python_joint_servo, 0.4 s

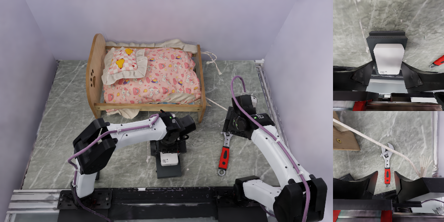R joints 11 64 48 -46 15 24, 241 -290 131, 50 -17 -85, -30 -95 1, 52. L joints -62 111 83 -58 -11 -66, 170 -17 70, 20 2 -98, 7 -100 0, 85. Camera -173 19 969, 52 -3 -86, -2 -100 3
right.servo_j([0.185, 1.110, 0.835, -0.808, 0.267, 0.421])
right.gripper.move(0.052)
left.servo_j([-1.077, 1.938, 1.456, -1.020, -0.193, -1.151])
left.gripper.move(0.085)

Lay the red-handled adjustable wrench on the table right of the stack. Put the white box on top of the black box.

right.servo_j([0.177, 1.108, 0.966, -0.979, 0.245, 0.437])
left.servo_j([-1.075, 1.914, 1.562, -1.157, -0.193, -1.144])
left.gripper.move(0.086)
